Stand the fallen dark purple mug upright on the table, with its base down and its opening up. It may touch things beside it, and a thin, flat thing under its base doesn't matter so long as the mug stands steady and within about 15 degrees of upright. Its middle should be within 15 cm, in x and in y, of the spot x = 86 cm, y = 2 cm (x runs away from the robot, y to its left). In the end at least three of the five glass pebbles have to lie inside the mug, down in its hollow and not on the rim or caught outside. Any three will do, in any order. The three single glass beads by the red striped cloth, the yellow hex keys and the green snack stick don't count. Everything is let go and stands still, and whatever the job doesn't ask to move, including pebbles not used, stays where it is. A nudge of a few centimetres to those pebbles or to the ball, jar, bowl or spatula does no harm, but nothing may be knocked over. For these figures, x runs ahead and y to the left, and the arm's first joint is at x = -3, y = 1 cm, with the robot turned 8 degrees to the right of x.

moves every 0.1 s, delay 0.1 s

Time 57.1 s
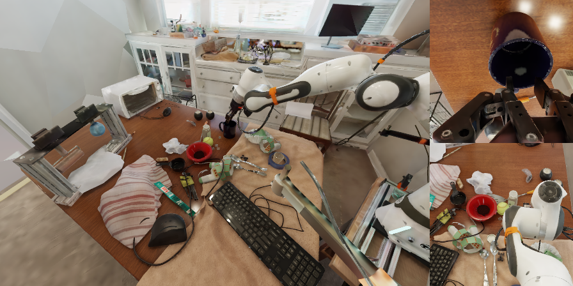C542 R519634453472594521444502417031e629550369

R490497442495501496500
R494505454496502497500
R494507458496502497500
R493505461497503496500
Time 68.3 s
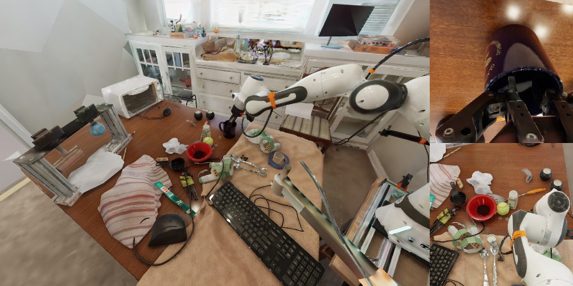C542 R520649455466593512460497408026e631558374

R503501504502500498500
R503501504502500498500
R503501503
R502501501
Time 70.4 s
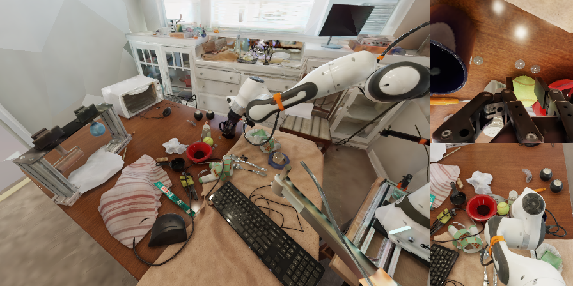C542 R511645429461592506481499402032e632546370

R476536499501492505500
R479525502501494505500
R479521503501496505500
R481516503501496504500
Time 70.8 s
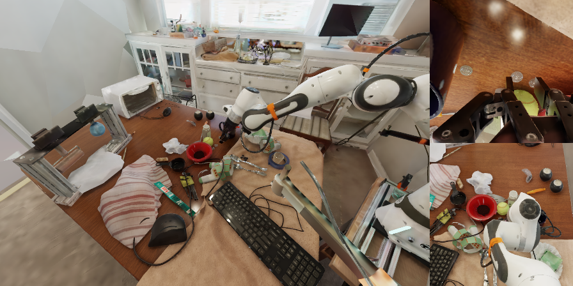C542 R507657428460592504488499401032e629556371

R481513502501497504500
R483511501501497504500
R486510501501497503500
R488508501501498503500
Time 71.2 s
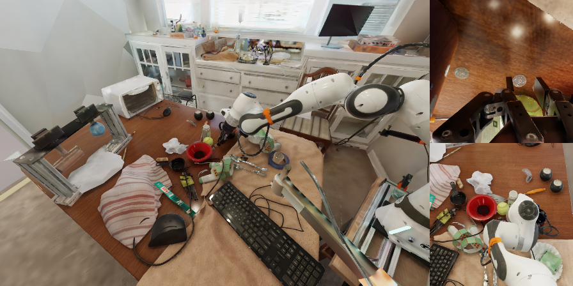C542 R504661428459591504489499401032e626562371

R489506502501498503500
R490505501501498502500
R490505501501498502500
R491505501501498502500
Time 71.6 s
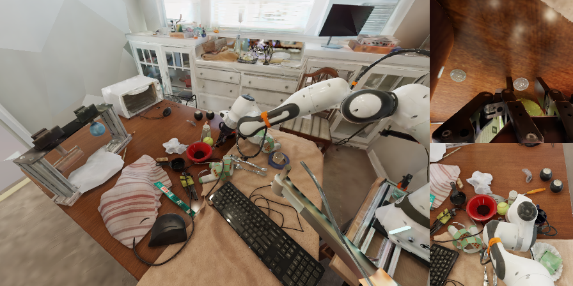C542 R502664429458591504489500401032e625566371

R493503501
R495500501
R497499501
R498499500
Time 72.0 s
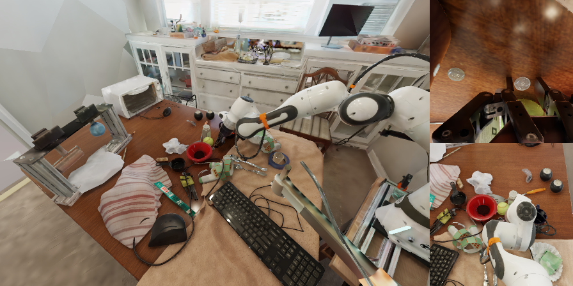C542 R500665429457590504490500401032e624568371

hold
hold
hold
hold
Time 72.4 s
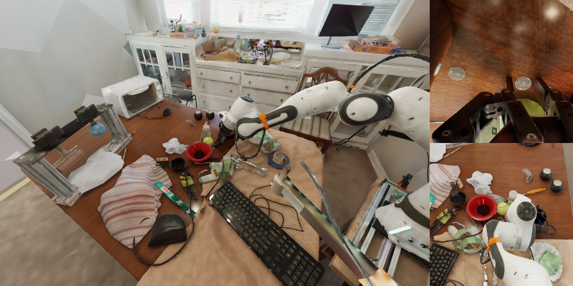C542 R500665429457590504491501400032e624568371

hold
hold
hold
hold
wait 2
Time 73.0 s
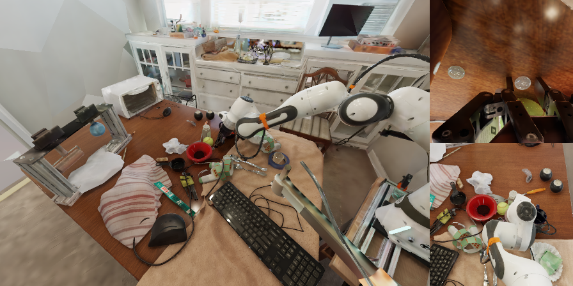C542 R500665429457590504491501400032e624569371

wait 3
R497499501
R495498501
R494499501
R495500500
R497502499
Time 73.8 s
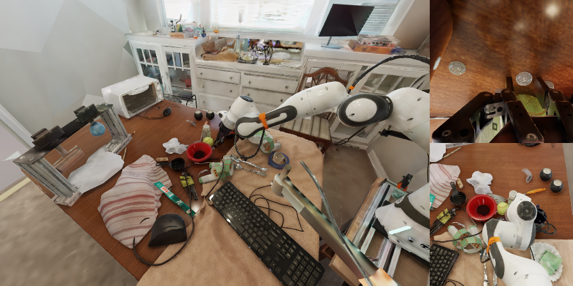C542 R499665429456590504491500400032e624569371

R499502498
R500502498
R501501498499499499468
R500500498499499499468
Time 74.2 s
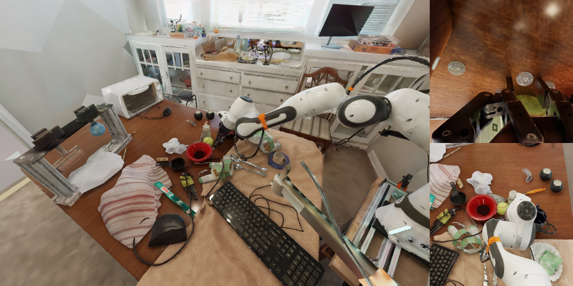C542 R498665429456590504491500400030e623570370

R500500498499500499471
R501500498499500499481
R501500498499500499481
R501500499499500499481
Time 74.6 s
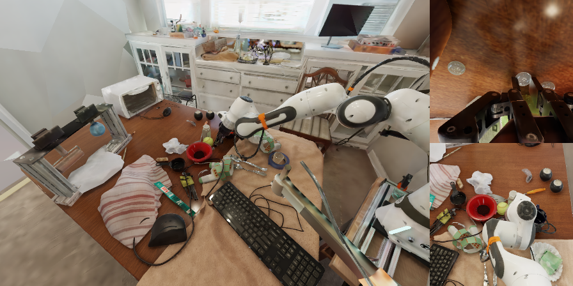C542 R499665429456590504491500400019e623570370

hold
hold
hold
hold
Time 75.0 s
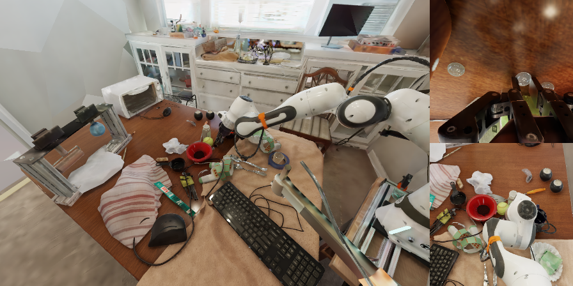C542 R499665429457590503491499400019e623570370

hold
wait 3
R504493501
R508486501
R516473501
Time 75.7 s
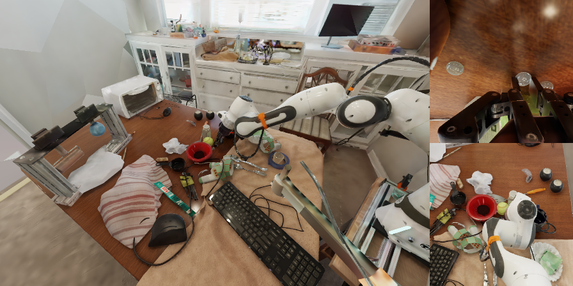C542 R498665429457590503491499400019e624569371

R524461501
R536446499
R545435497
R553432501
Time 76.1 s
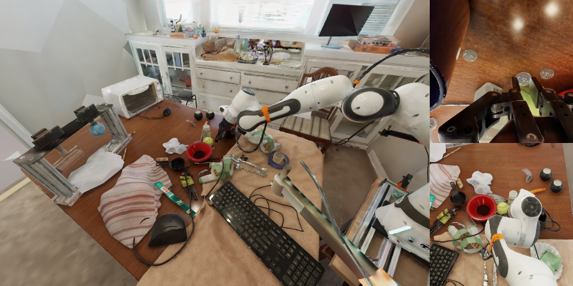C542 R501655432456589504491500400019e627562372

R559433504
R557453511
R552471517500498497490
R543486520500498497490
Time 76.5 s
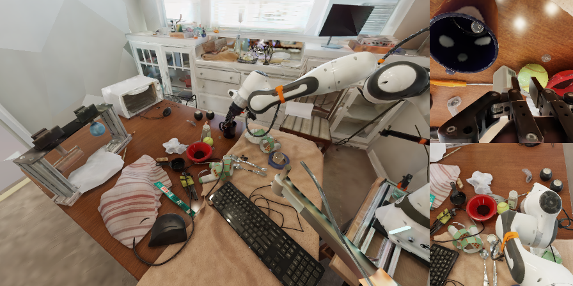C542 R515635440455589504490500400019e638547375

R531495514
R523497512
R518496511
R515495511
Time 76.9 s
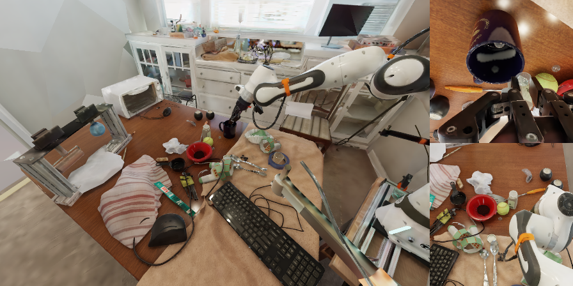C542 R522634447456590504491500400019e642544376

R512494512
R510495511
R507496509
R506498507
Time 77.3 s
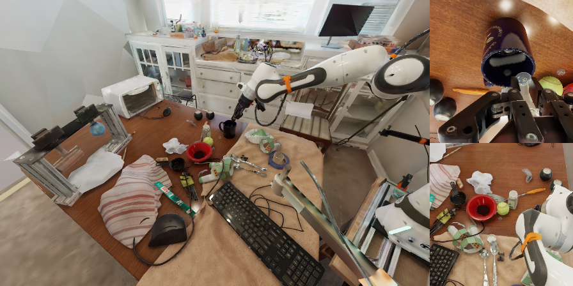C542 R526633451457590504491501400019e644545377

R505499506
R505499507
R505499507
R504499505
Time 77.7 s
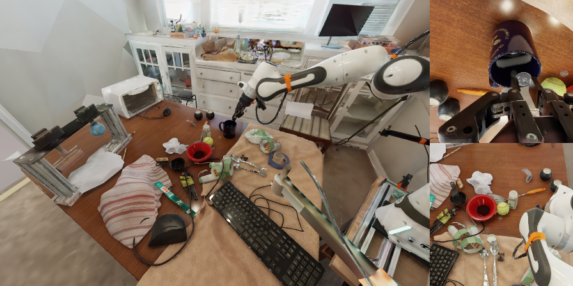C542 R527632454457590504491501400019e644545378

R502499503
hold
hold
hold
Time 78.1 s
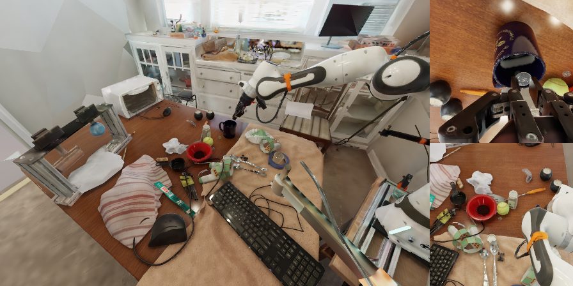C542 R528632455457590504491501400019e644546378

R501500498
hold
hold
hold
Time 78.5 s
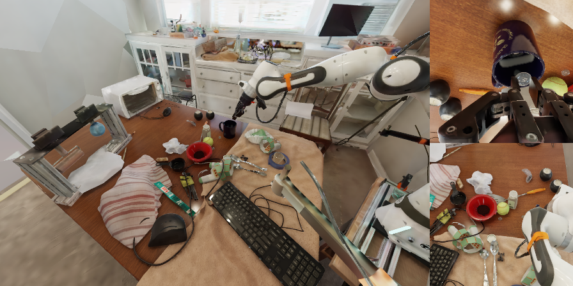C542 R527632455456590503492500400019e644546378

hold
hold
hold
hold
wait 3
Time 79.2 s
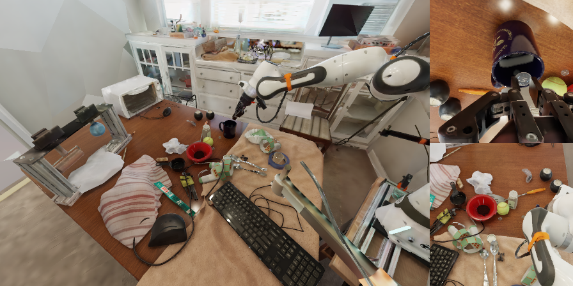C542 R527632454456590503492499400019e645546379

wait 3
R494512501
R487525501
R485529502
R479537504
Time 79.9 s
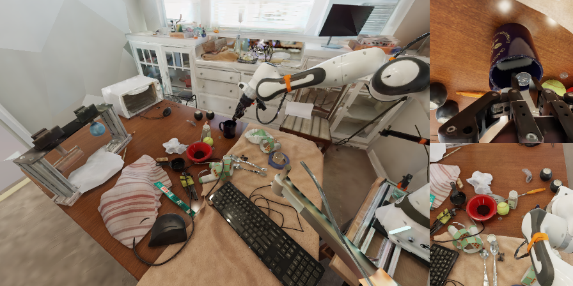C542 R527635453457590502493499400019e644548379

R474541509
R475535511502502501490
R477527512502502501490
R482518512502502501490
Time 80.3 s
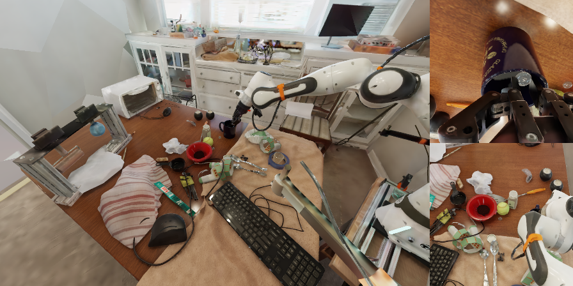C542 R523647452458591501493498400019e640555379

R487510512503502501514
R490505512503502501507
R492502511503502501507
R493502509
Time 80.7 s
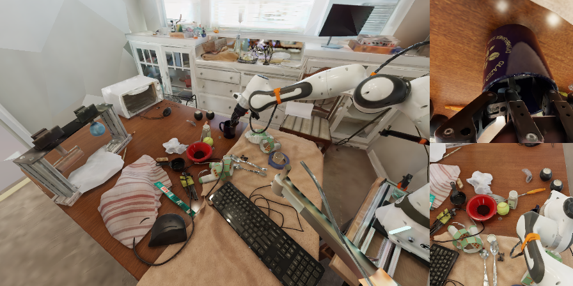C542 R521649453457590501493498400026e638559379

R493503508
R493503507
R494503506
R495503505
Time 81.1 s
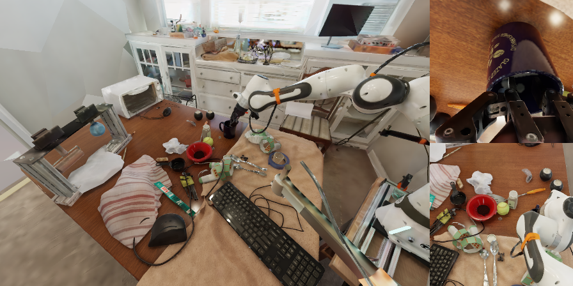C542 R520649454456590503492500400025e637560379

R497502503
R499500502
R507486501498508498500
R515473500497516496500
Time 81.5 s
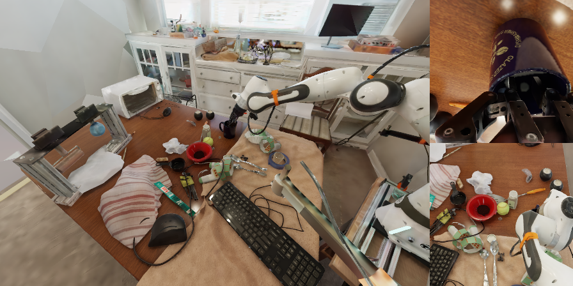C542 R519649455456590504490500400025e636561378

R520461498497521494500
R524453494497523492500
R522454491497524491524
R521459489496524489524
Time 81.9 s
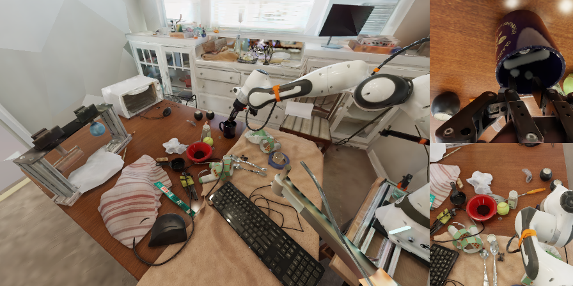C542 R520638458460591512468498405029e635554376

R517464488495525489521
R513468489495525489512
R510468492495525490500
R507468495496525490500
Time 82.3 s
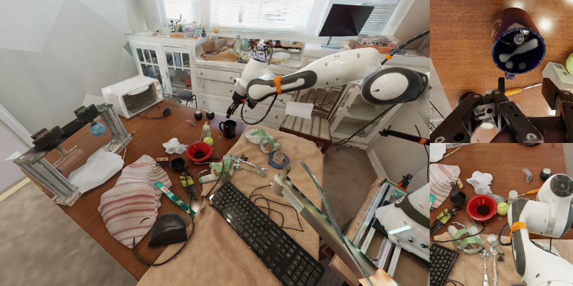C542 R520626456471594517445498416050e632548371

R508479497497518492500
R508489498497511494500
R510499499498505496500
R512505501498503497500
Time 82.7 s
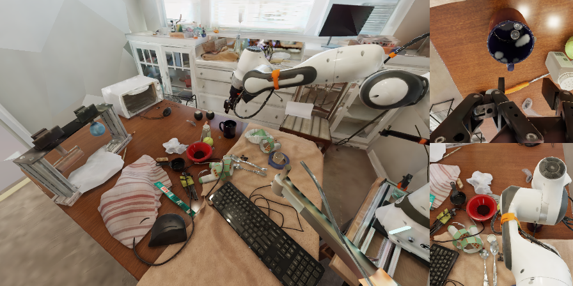C542 R519619455477595520434500425050e628548367

R512508501498502497500
R511508500497501497500
R508506498498501498500
R505503499
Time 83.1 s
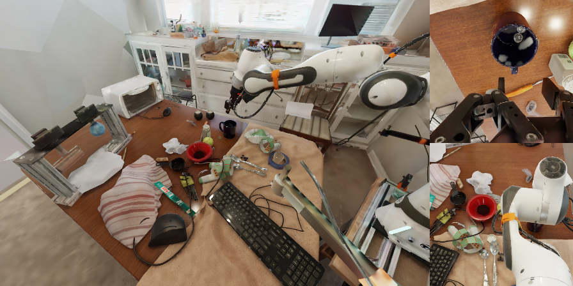C542 R522621455480596519433501426050e628548367

R503500499
R502500498
R501499498
R500499498
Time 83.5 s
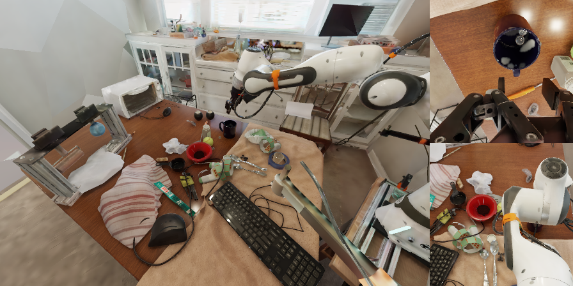C542 R522621456480596519432501427050e628548368

R500499497
R500499498
R501499498
hold
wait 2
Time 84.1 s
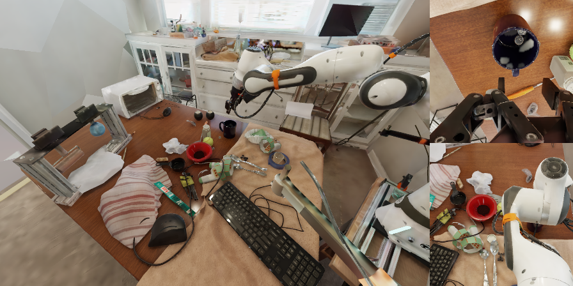C542 R522621455480596519432500426050e628548368

hold
hold
hold
hold
hold
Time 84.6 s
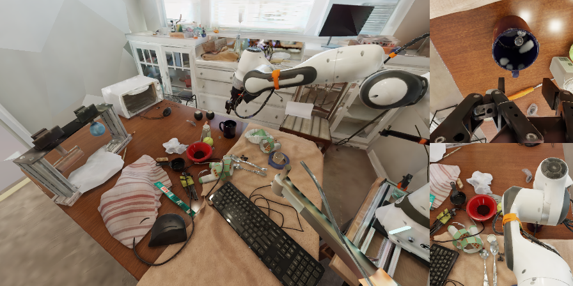C542 R522621455480596519432500426050e629547368

hold
hold
hold
hold
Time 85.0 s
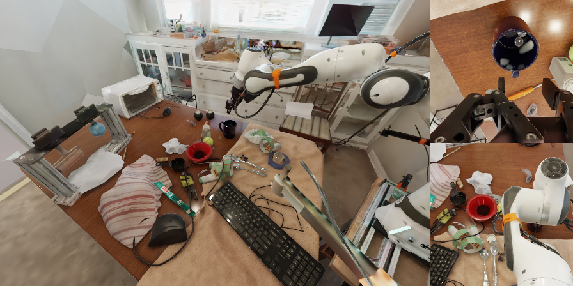C542 R523621455480596519432500426050e629547368

hold
hold
hold
hold
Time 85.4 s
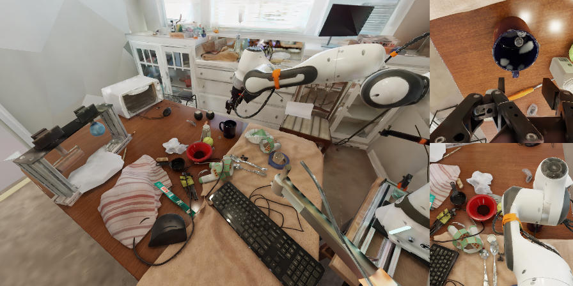C542 R523621455480596519432500426050e629547368

hold
hold
hold
hold
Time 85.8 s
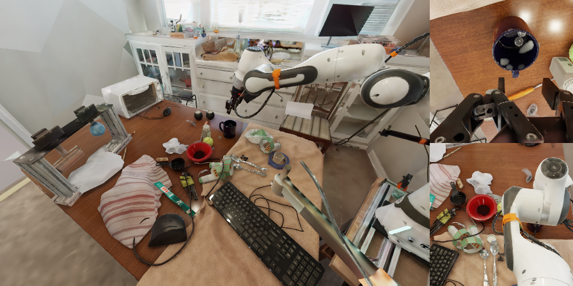C542 R523621455480596519432500426050e629547368

hold
hold
hold
hold
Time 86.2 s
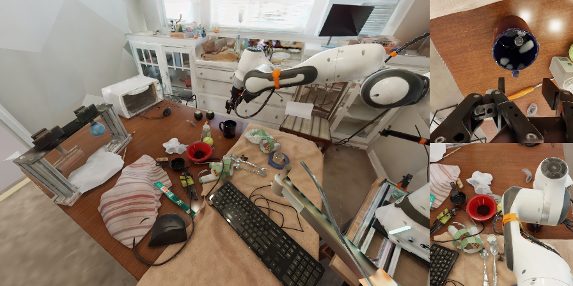C542 R522621455480596519432500426050e629547368

done
